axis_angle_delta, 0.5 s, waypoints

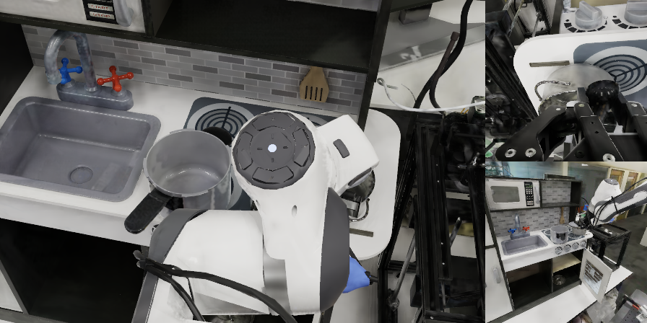R 592 -74 82, 49 -14 -86, 24 97 -3, 29. Camera 65 -27 776, 65 5 -76, 8 -100 0

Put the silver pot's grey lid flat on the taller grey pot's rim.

position: -2.7 8.9 3.6; rotation: 0.09 -0.32 0.94 16.6; gripper: 0.0
